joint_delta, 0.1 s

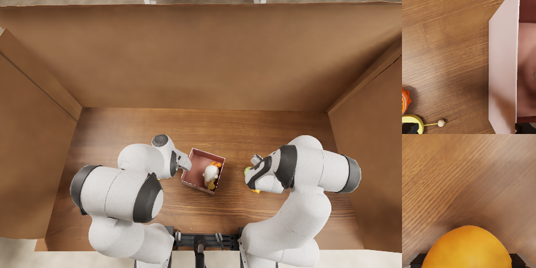R joints -11 24 -1 -161 -3 185 84, 333 -316 39, 0 0 -100, -74 -67 0, 58. L joints -13 6 -1 -160 -21 161 70, 350 172 117, -9 -9 -99, -31 -94 12, 78. Camera 25 13 1223, 42 2 -91, 2 -100 -1

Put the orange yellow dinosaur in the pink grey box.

R494484501493499491495460 L519518526499529529518501
